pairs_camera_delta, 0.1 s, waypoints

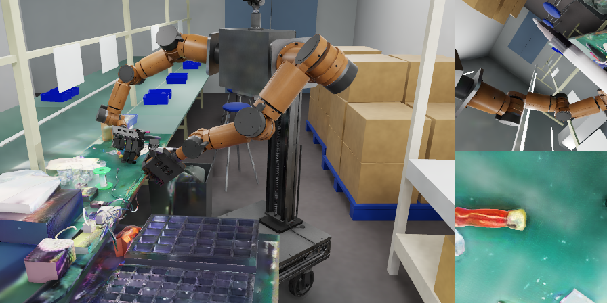R -491 45 2049, -3 97 23, 27 -21 94, 33, tips -97 -78 146, -93 -111 150, -67 -125 146, -38 -91 42, -19 -109 34. L -333 -5 1801, -18 -64 75, -21 77 61, 10, tips -97 82 140, -85 100 142, -54 104 132, -37 91 42, -18 109 35. Base. Camera 766, 0 -94 -34

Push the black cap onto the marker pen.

R: position x=+0 y=+2 z=+1 rotation rx=-0.4 ry=+0.0 rz=-0.3 grip=-1 thumb thumb_x=+0 thumb_y=+0 thumb_z=+0 index index_x=+0 index_y=+0 index_z=+0 middle middle_x=+0 middle_y=+1 middle_z=+0 ring ring_x=+0 ring_y=+0 ring_z=+0 little little_x=+0 little_y=+0 little_z=+0 | L: position x=+0 y=+0 z=+0 rotation rx=-0.1 ry=+0.1 rz=+0.1 grip=-1 thumb thumb_x=+0 thumb_y=+0 thumb_z=+0 index index_x=-1 index_y=+1 index_z=+0 middle middle_x=+0 middle_y=+0 middle_z=+0 ring ring_x=+0 ring_y=+0 ring_z=+0 little little_x=+0 little_y=+0 little_z=+0 | base forward=+0 left=+0 turn_left=+0.0
